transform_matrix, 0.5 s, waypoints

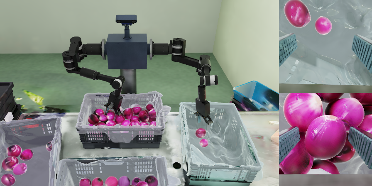R 379 -128 107, -4 -27 -96, -55 -80 25, 76. L 603 525 201, 7 17 -98, 89 43 13, 83. Base. Camera 1846 88 1321, -83 0 -56, 0 100 0
right matrix: 0.832 -0.552 -0.044 0.379 -0.542 -0.796 -0.270 -0.128 0.115 0.249 -0.962 0.107; gripper: 0.076
left matrix: -0.442 0.894 0.069 0.603 0.889 0.427 0.166 0.525 0.119 0.135 -0.984 0.201; gripper: 0.083
base: 0.000 0.000 0.000

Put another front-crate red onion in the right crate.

right matrix: 0.833 -0.552 -0.045 0.379 -0.541 -0.795 -0.273 -0.128 0.115 0.252 -0.961 0.107; gripper: 0.053
left matrix: -0.440 0.894 0.078 0.602 0.890 0.424 0.166 0.517 0.115 0.143 -0.983 0.281; gripper: 0.084
base: 0.000 0.000 -0.001
